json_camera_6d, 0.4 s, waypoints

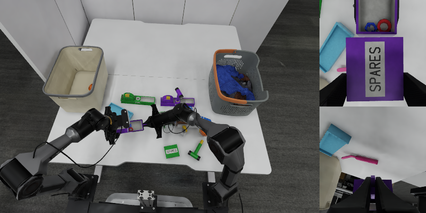R -69 91 923, -74 30 60, 18 95 -25, 5. L -206 97 854, 8 23 97, 18 95 -24, 64. Camera 973, 2 -51 -86
{"right": {"position": [-0.069, 0.091, 0.923], "rotation": [0.650, 0.079, 0.755, 0.177, 0.951, -0.252], "gripper": 0.005}, "left": {"position": [-0.206, 0.097, 0.854], "rotation": [0.980, -0.196, -0.030, 0.183, 0.954, -0.238], "gripper": 0.064}}

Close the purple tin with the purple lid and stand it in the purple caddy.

{"right": {"position": [-0.069, 0.091, 0.923], "rotation": [0.650, 0.079, 0.755, 0.177, 0.951, -0.252], "gripper": 0.000}, "left": {"position": [-0.192, 0.096, 0.858], "rotation": [0.984, -0.178, -0.018, 0.168, 0.953, -0.251], "gripper": 0.052}}
